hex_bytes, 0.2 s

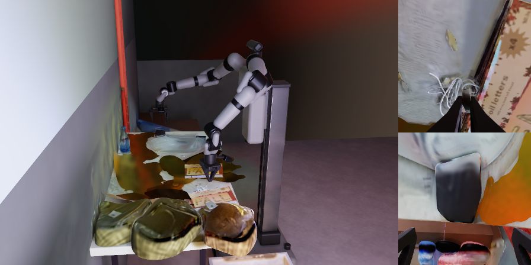R -263 716 2208, -5 100 -1, -98 -5 -21, 89. L 51 771 1472, 0 100 -1, 41 -1 -91, 8. Camera 840, 0 34 94, 100 0 0

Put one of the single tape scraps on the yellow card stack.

80080080080080080000074895E7F87F0804735F73
